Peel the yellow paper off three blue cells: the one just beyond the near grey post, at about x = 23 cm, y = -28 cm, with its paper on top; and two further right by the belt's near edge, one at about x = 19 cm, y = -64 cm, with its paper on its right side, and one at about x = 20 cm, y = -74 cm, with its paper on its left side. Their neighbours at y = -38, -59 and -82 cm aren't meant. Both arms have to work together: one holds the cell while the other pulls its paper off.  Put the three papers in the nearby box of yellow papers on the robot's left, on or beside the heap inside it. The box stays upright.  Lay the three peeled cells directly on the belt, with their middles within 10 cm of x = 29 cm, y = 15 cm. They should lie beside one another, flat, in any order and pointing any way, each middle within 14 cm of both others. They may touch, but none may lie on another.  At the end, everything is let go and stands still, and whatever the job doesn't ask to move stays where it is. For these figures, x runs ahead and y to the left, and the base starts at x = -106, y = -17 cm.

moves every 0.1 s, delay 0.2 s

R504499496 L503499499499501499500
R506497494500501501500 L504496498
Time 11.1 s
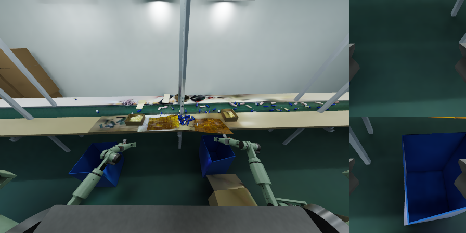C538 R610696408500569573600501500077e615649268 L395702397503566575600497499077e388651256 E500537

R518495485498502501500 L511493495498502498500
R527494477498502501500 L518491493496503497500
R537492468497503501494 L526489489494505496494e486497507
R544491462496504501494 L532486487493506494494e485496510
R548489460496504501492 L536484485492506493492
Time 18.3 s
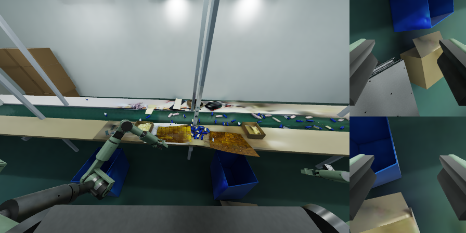C538 R712669322516587547595499470054e663614216 L478665365566575503573436476053e393636300 E500537

B520503506
B520503506
B521504506
B521504507
B521504507
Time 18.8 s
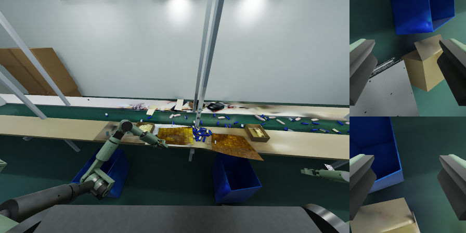C537 R713670320516587546595499469054e663615215 L479667365566575503573436476053e394637300 E500537

B520504506
B520503507
B520503507
B520503506
B520503506
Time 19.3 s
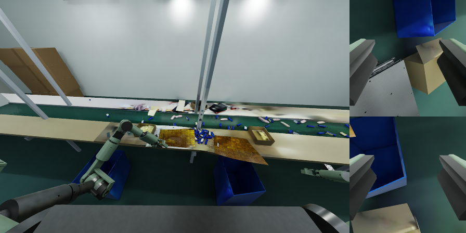C538 R714671327515587547596499471054e666616221 L479667368566575504573436477053e395638301 E500537

B520503506
B520503506
B520504506
B520504507
B520504507
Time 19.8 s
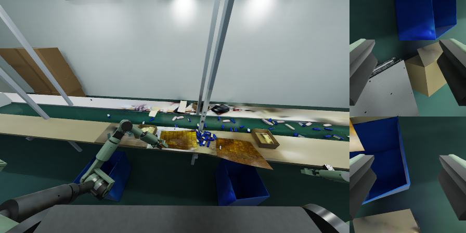C538 R717670320516587547595499470054e668615214 L483666363566575503573436476053e398637297 E500537

B520503507
B520503506
B520503506
B520503506
B521503506
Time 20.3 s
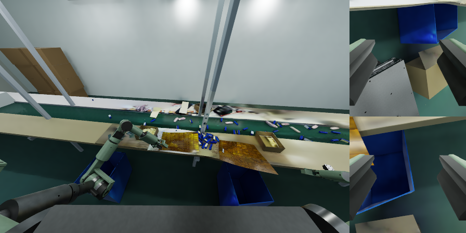C537 R713667322516587547595499469054e664612217 L479664366566575503573436476053e394634300 E500537

B521503506
B521504506
B520504507
B520504507
B520503506
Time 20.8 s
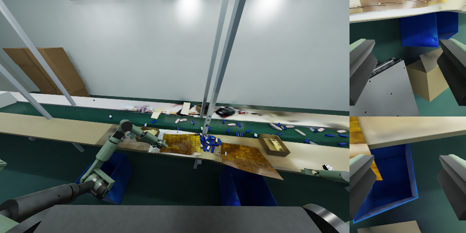C538 R714667321517587546595499468054e664612216 L481663368566575502573436475053e395634304 E500537

B520503506
B520503506
B520503506
B520503507
B520503507
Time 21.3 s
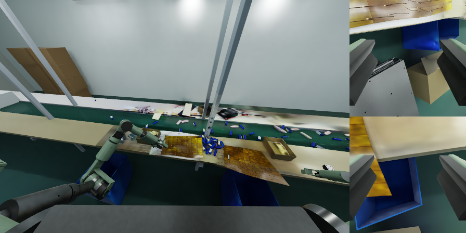C537 R712668322516587546595499469054e662613217 L478665367566575503573436476053e393635302 E500537

B520503506
B520504506
B520504506
B520504506
B521503507
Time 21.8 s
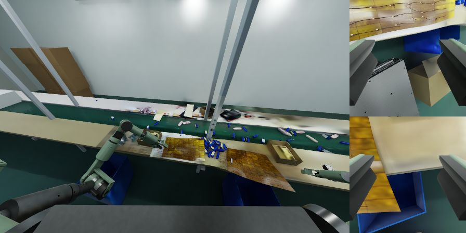C538 R710669323516587547595499470054e661614218 L476665366566575503573436476053e392636301 E500537

B521503507
B521503506
B520503506
B520503507
B520503506
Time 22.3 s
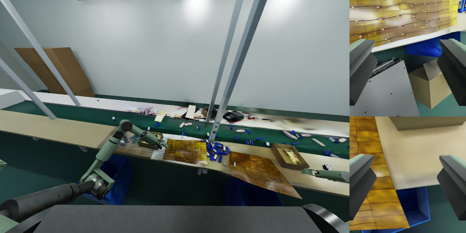C537 R713667322516587547595499470054e663612216 L478663365566575503573436476053e394634299 E500537

B520503506
B520503506
B520503507
B520503507
B520504506
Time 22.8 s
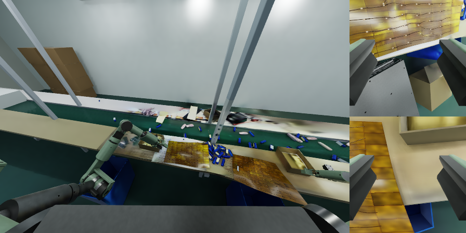C537 R712667321516587547595499469054e663612216 L479663365566575503573436476053e394634300 E500537

B520504506
B520504506
B520503506
B520503506
B521503507
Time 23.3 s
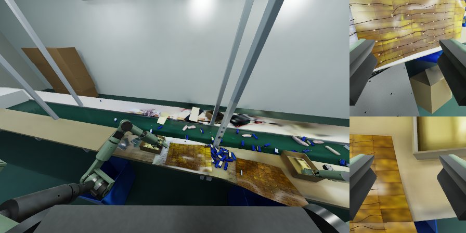C538 R712670314516587547595499469054e662615209 L478666359566575503573436476053e393637294 E500537

B521503507
B521503506
B520503507
B520503506
B520503506
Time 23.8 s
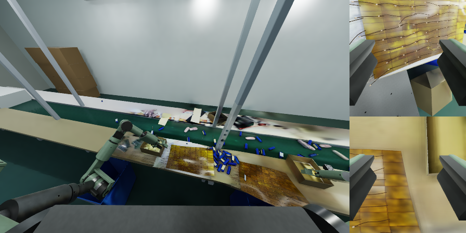C538 R716669319516587547595499469054e666614214 L482665363566575503573436476053e397636298 E500537

B520503506
B520503506
B520503506
B520503507
B520503507
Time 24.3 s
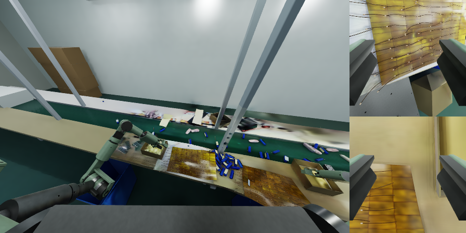C537 R710667318516587547595499469054e661613213 L476664362566575503573436476053e391634297 E500537

B520503507
B520503506
B520503506
B521503506
B521504506
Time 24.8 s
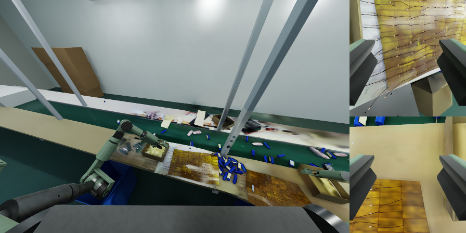C538 R714668318516587546595499469054e663613214 L481664365566575502573436475053e395635300 E500537

B521504507
B520504507
B520503506
B520503506
B520503506
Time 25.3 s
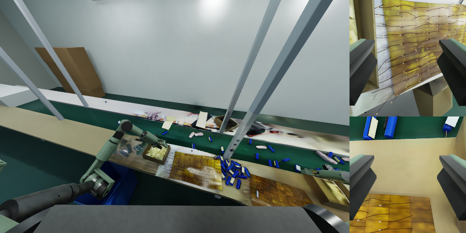C538 R713668319516587547595499469054e663613214 L479664364566575503573436476053e394635299 E500537

B520503506
B520503507
B520503507
B520503506
B521503506
